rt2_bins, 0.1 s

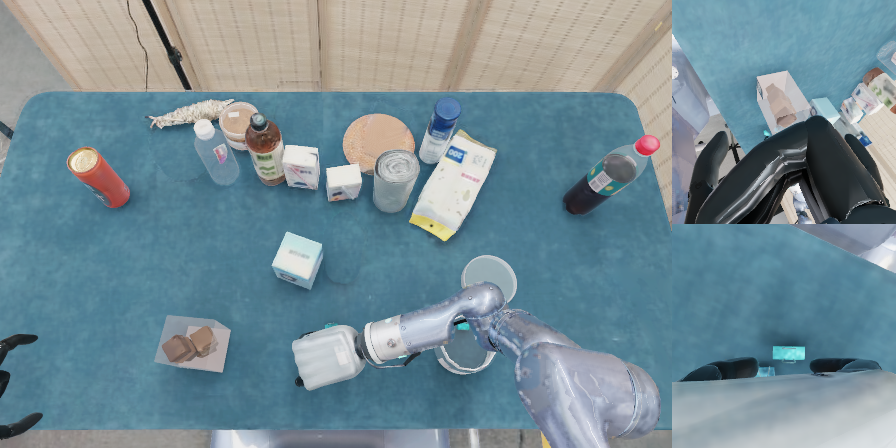R 291 13 38, -8 -4 -100, -42 91 0, 42, tips -12 94 117, -24 130 139, -27 79 86, -39 82 70, -56 79 65. L 243 406 205, 37 -54 -76, 91 5 41, 96, tips 14 75 133, 26 159 137, 30 80 88, 41 83 68, 58 79 64. Camera 235 -11 846, 36 2 -93, 4 -100 0

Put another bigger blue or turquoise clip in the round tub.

0 127 129 125 128 128 128 133 128 128 128 128 128 128 128 128 128 128 128 128 128 128 128 128 128 128 128 128 128 1 128 128 128 128 128 128 128 128 128 128 128 128 128 128 128
